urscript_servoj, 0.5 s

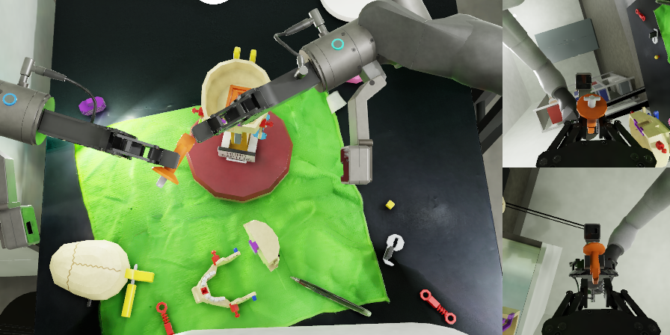R joints 75 32 -96 -76 -72 -51 -59, 337 66 297, -45 89 -6, -29 -9 95, 19. L joints -78 65 100 -95 79 -53 61, 308 101 291, -27 -95 -18, 29 9 -95, 13. Camera 105 19 891, 30 -1 -95, -3 -100 0
servoj([1.3054, 0.5541, -1.6817, -1.3219, -1.2545, -0.8965, -1.0283]) # right
rq_move(188) # right
servoj([-1.3565, 1.1407, 1.7461, -1.6509, 1.3741, -0.9272, 1.0622]) # left
rq_move(211) # left

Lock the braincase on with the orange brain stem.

servoj([1.3335, 0.5411, -1.7351, -1.3371, -1.2044, -0.8611, -1.0107]) # right
rq_move(186) # right
rq_move(255) # left
